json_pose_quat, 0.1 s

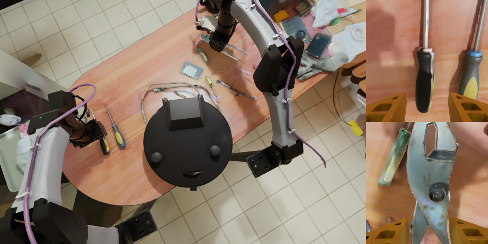R 482 -314 69, -2 0 -100, 57 -82 -1, 33. L 356 257 71, -2 1 -100, 3 -100 -1, 36. Camera 148 10 775, 16 -8 -98, -44 -90 0
{"right": {"position": [0.482, -0.314, 0.069], "rotation": [0.002, -0.954, -0.300, 0.010], "gripper": 0.033}, "left": {"position": [0.356, 0.257, 0.071], "rotation": [0.004, -1.000, -0.017, 0.009], "gripper": 0.036}}

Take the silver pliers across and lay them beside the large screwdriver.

{"right": {"position": [0.482, -0.314, 0.071], "rotation": [0.004, -0.954, -0.298, 0.009], "gripper": 0.000}, "left": {"position": [0.357, 0.257, 0.078], "rotation": [0.002, -1.000, -0.016, 0.001]}}
